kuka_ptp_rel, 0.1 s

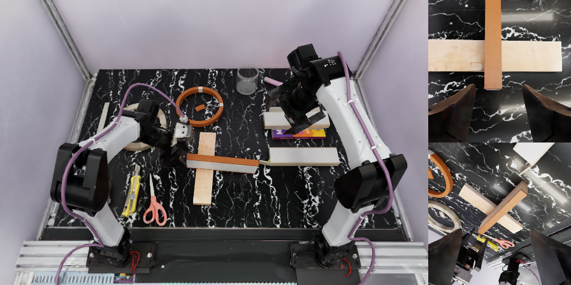R joints 17 101 112 -84 0 75, 335 -166 251, 28 9 -95, -81 -52 -29, 86. L joints -14 98 66 -45 53 71, 292 119 102, -6 -80 -59, -100 4 5, 62. Camera -174 7 949, 52 2 -85, 1 -100 -2

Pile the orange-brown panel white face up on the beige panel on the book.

R: GRIP(86.8)
L: PTP_REL {A1 -1.12, A2 0.49, A3 -1.31, A4 3.31, A5 -0.28, A6 -1.88}
L: GRIP(62.4)
